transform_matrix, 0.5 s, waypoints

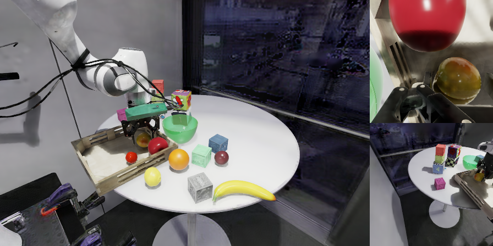R 495 87 34, 0 0 -100, -94 34 0, 72. Camera 178 -490 459, 60 64 -48, 72 -69 -1
matrix: -0.338 -0.941 0.001 0.495 -0.941 0.338 0.002 0.087 -0.002 0.000 -1.000 0.034; gripper: 0.072

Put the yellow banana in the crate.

matrix: -0.329 -0.944 0.001 0.496 -0.944 0.329 0.002 0.080 -0.002 0.000 -1.000 0.077; gripper: 0.076
